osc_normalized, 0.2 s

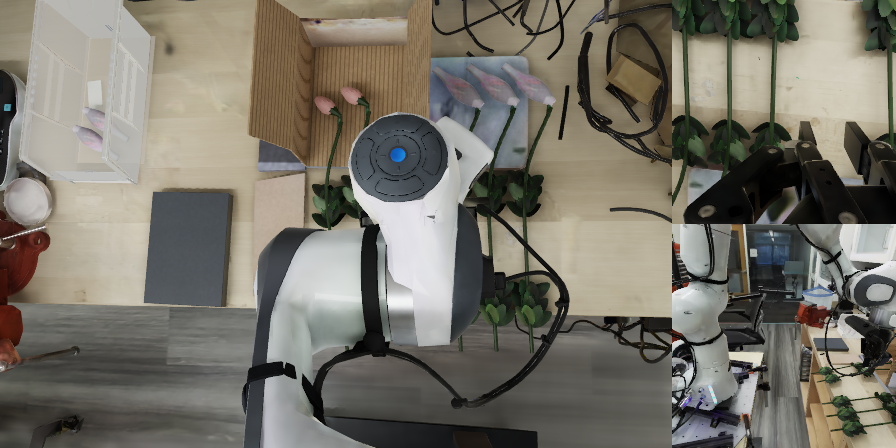R 552 -6 129, -4 -5 -100, -7 100 -4, 29. Camera 469 -8 865, 12 15 -98, 2 -99 -15

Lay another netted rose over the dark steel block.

[0.028, -0.120, -0.059, 0.007, 0.029, -0.050, 0.35]
